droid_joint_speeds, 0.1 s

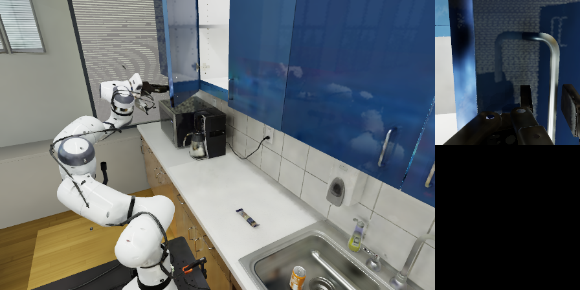R joints -39 -66 75 -90 1 141 59, 292 678 666, 98 18 -8, -18 98 -1, 27. Camera -70 -620 941, 41 81 -42, 89 -45 0

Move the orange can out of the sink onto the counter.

[0.08, -0.01, -0.03, -0.04, -0.02, -0.03, 0.02, 0.70]
